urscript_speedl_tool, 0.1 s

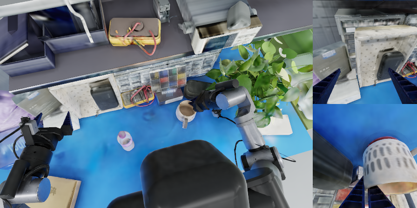R 177 950 412, -39 89 26, -57 -1 -82, 8. L -386 705 259, -2 27 96, 100 -3 3, 103. Camera 1021, 0 92 39, 100 0 0

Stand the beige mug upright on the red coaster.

speedl(in_tool([-0.005, -0.003, 0.001, 0.00, 0.00, 0.00]), a=5) # right
rq_move(175) # right
speedl(in_tool([0.000, 0.000, 0.000, 0.00, 0.00, 0.00]), a=5) # left
rq_move(0) # left
